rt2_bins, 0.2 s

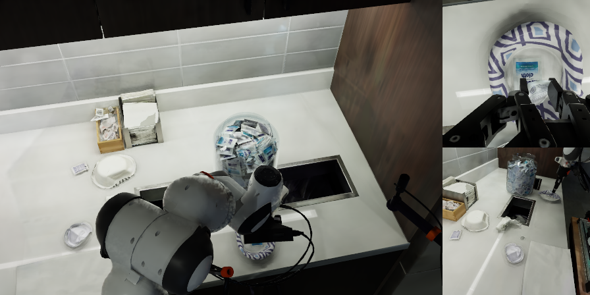R 321 -290 75, 9 1 -100, 6 100 1, 29. Camera -359 -95 1322, 63 -8 -77, -13 -99 0

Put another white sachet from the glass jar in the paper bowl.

0 128 128 121 128 128 128 254
